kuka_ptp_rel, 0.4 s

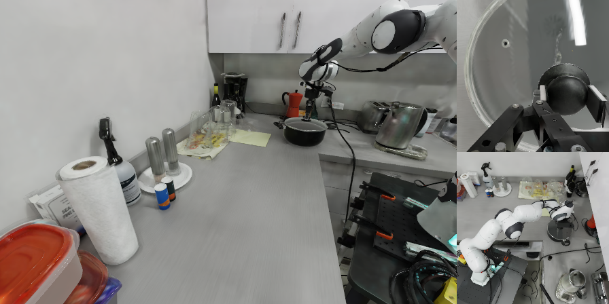R joints -33 49 -12 -73 10 122 -60, 566 -493 153, 0 -1 -100, -26 97 -1, 45. Camera 253 641 494, 55 -68 -48, -78 -63 1

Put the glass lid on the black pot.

PTP_REL {A1 -0.47, A2 0.58, A3 0.22, A4 1.28, A5 -0.05, A6 -1.01, A7 -0.18}
GRIP(75.2)
